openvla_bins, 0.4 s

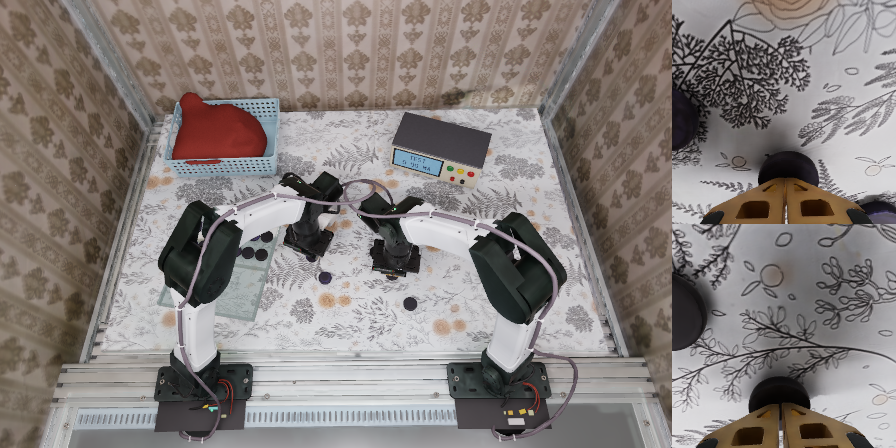R 132 110 993, 4 49 87, 98 14 -12, 0. L -59 69 1024, 4 49 87, 91 35 -24, 0. Camera 944, -4 -49 -87

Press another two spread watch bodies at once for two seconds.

124 113 113 128 128 128 0 129 113 113 128 128 128 0
